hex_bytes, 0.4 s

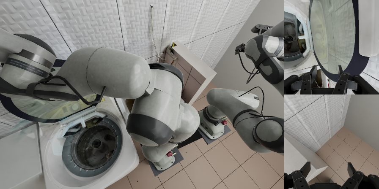R 663 559 634, 17 87 46, 95 -1 -32, 88. L -455 492 404, -18 91 37, -35 -41 84, 55. Camera 1059, 0 86 51, 100 0 0

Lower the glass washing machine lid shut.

800800800800800800000798C108377F280E70F5CA
